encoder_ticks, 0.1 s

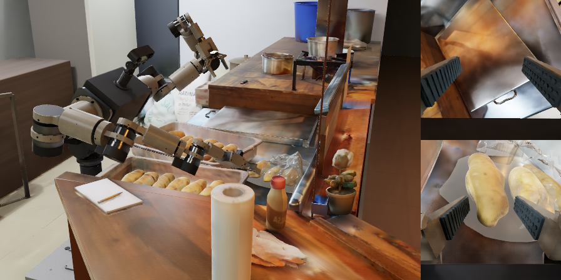R joints 24 88 142 27 8 33 -102, 668 -72 30, 42 71 -56, 90 -37 22, 59. L joints -77 56 -38 -95 -104 133 -32, 357 462 295, 54 3 -84, -50 -79 -35, 76. Camera 1081 -1675 763, -32 88 -34, 94 34 0
2316,3047,3667,2356,2137,2426,884,59,1176,2687,1618,968,860,3561,1689,76

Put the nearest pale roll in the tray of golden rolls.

2304,3058,3676,2336,2142,2434,879,70,1176,2687,1618,968,860,3561,1689,76
